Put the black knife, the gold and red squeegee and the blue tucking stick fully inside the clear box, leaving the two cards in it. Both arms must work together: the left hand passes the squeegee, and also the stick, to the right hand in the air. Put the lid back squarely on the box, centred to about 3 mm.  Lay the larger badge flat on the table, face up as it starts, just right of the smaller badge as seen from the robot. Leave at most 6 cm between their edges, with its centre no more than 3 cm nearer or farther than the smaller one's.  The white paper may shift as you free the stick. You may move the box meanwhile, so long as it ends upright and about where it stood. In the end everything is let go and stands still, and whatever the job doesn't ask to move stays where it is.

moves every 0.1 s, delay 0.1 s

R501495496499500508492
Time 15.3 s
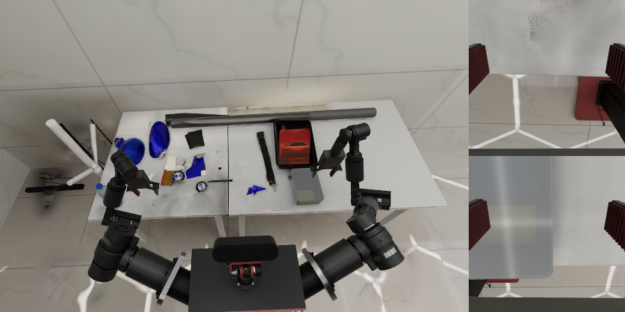C557 R610793405500600503600500501088e637761357 L383790382500600503600499506088e358764341

R503492489498499516492
R504490487497499519488
R504490487497500519494e520501487
R504490488497500518490e524500485
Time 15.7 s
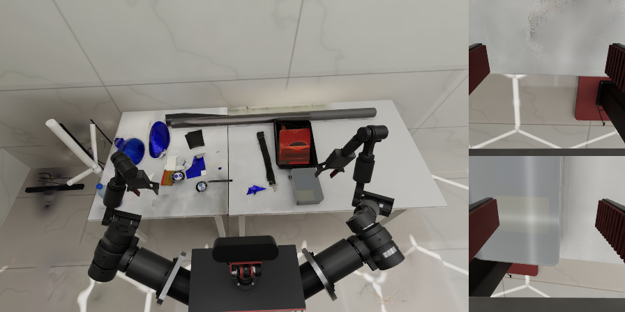C557 R610789402478598501598522502075e639763355 L384790382500600504600499505087e358764341

R504490487498498518493
R504489487498499519489
R504489488497499519494e516501485
R503489488497499519490e520500483
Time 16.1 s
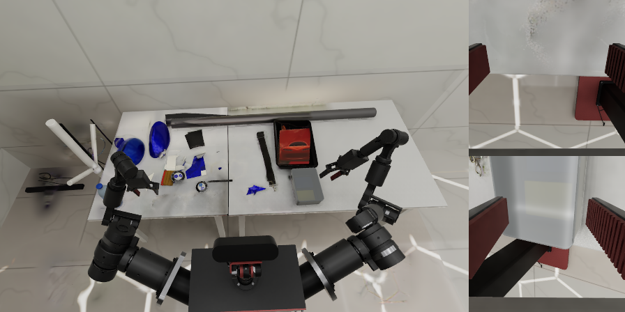C557 R612784397453588497588547502062e645764350 L384790382500600504600499505087e358764341

R504489487498499519494
R505490487497499518489
R504489487497499519494
R503488488497499519490e516501482
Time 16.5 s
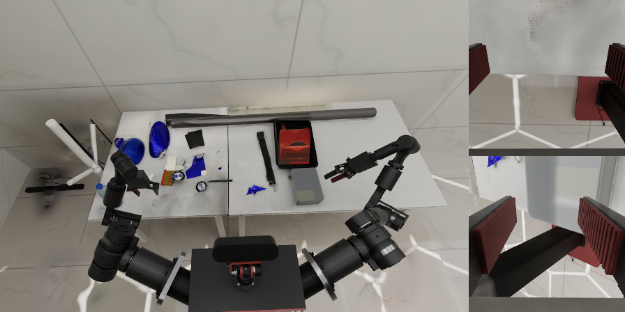C557 R613779393434575494575566501052e650764346 L384790382500600504600499505087e358764341

R504489488498499519494e519500479
R505490487498499519489
R505489488497500519493
R504488488497499519490e508501488
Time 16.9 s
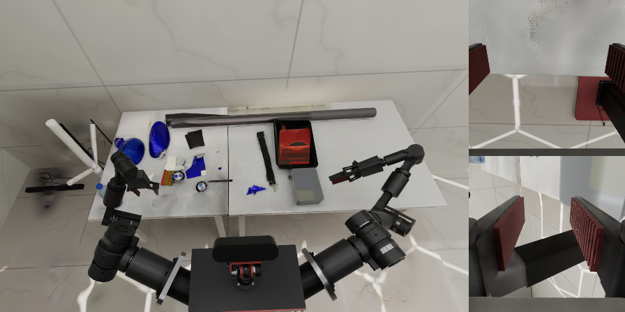C557 R615774388414550490550586499036e655765340 L384790382500600504600499505087e358764341

R504488488497499519494e510500486
R503494492498499510500
R502500497
hold
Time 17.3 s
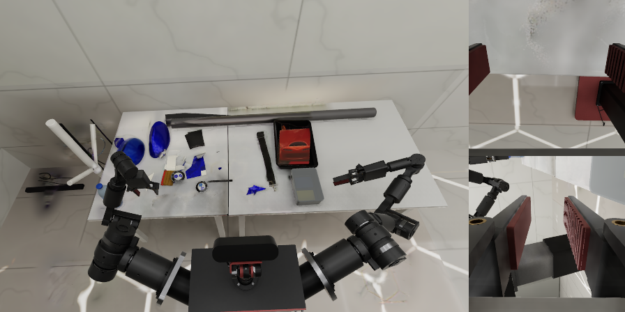C557 R616770385406532488532595496028e657766336 L384790382500600504600499505087e358764341

hold
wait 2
R498507499501502503500e498506491
R493525499503508511500e494520469
R491545497504516518500e488532442
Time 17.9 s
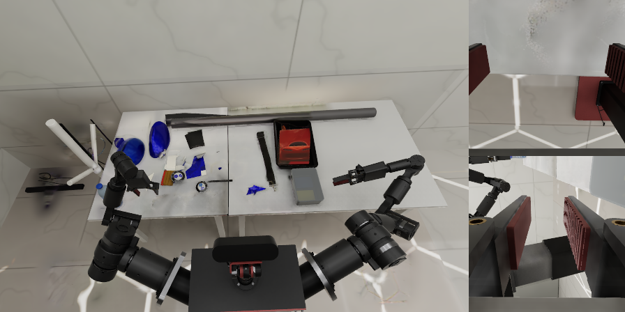C557 R616771385405531489531595498028e657766335 L384790382500600504600499505087e358764341

R496559493504524520500e482534423
R507563490503530517500e478528417
R515558487501529511500e479518426
R514540488499520506500e484509451
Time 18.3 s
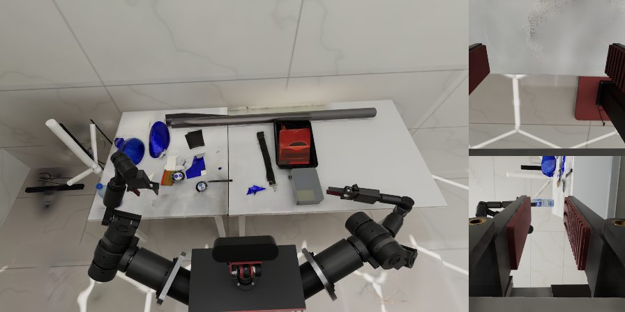C557 R616795383404503526504600501028e650779306 L384790382500600504600499505087e358764341

R506518492498508503500e493503479
R501504498
hold
hold
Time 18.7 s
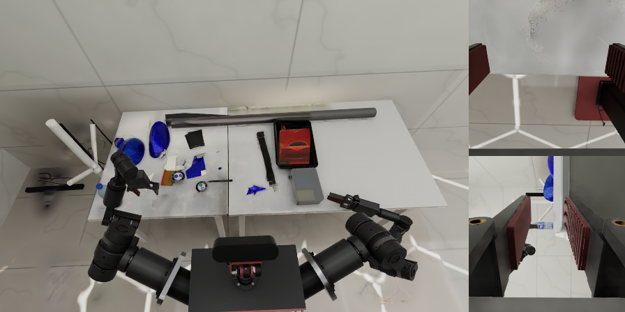C557 R619802381408500538500600499028e647781295 L384790382500600504600499505087e358764341

hold
R499504503
R498509506
R497510507
R497510508
R495507506
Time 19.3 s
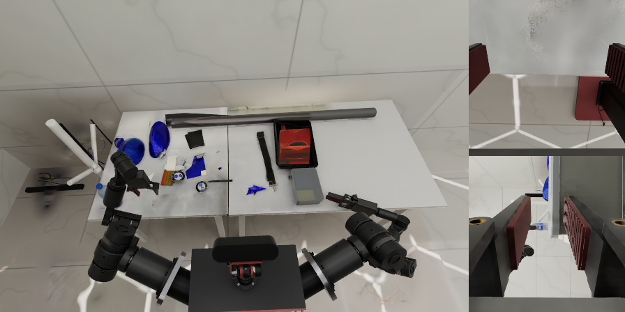C557 R618805383408500538500600500028e647781297 L384790382500600504600499505087e358764341

R493504505
R491502503500500500495
R489501502500500500495
R493500501500500500493
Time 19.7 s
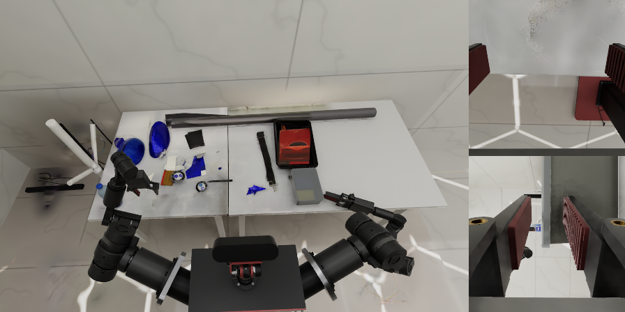C557 R615807385408500538500600500025e646782298 L384790382500600504600499505087e358764341

R498500500500500500493
R500500500500500500493
R500500500500500500493
R500500500500500500494
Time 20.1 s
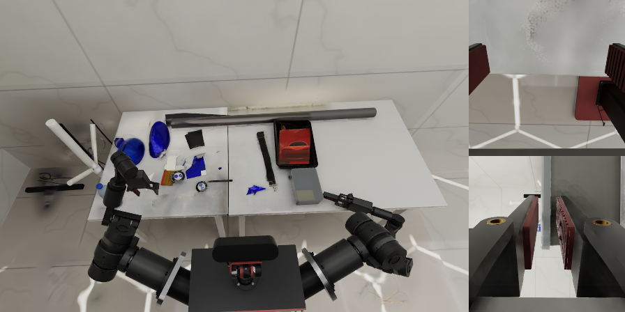C557 R614807385408500538500600500015e645782298 L384790382500600504600499505087e358764341

R500500500500500500495
hold
hold
hold
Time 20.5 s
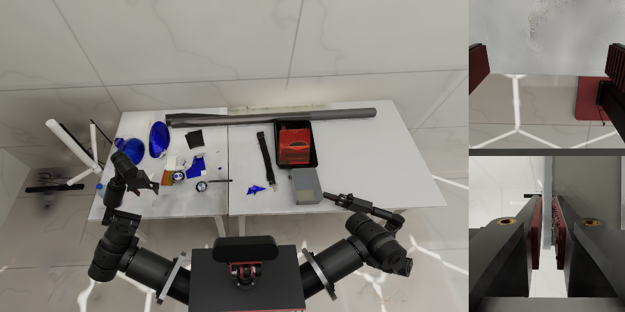C557 R614807385408500538500600500009e645782298 L384790382500600504600499505087e358764341

hold
R500500500500500500495
R500500500500500500495
R500500500500500500495
R500500500500500500507
hold
